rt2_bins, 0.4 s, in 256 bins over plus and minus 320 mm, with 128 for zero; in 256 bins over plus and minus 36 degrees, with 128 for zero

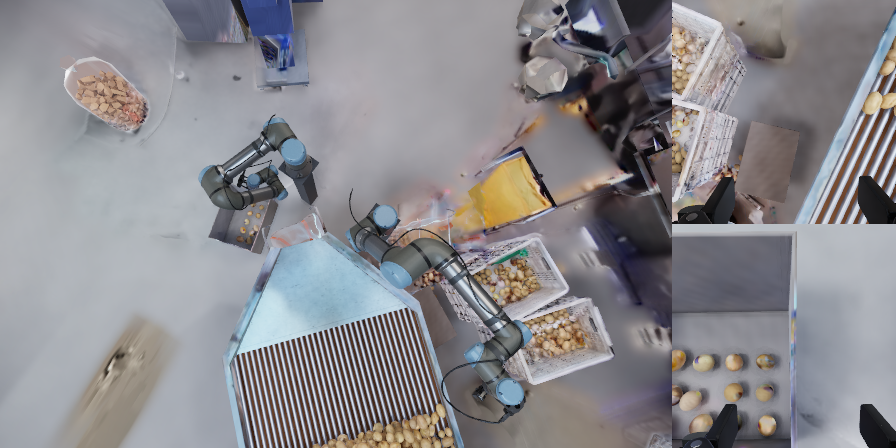R 228 -556 -425, 10 -29 -95, -95 -31 0, 88. L 346 958 383, 7 27 -96, 98 -20 1, 88. Camera 363 248 1761, -13 -9 -99, -59 81 0

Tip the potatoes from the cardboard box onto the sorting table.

0 129 127 123 128 128 128 0 128 128 128 128 128 128 0
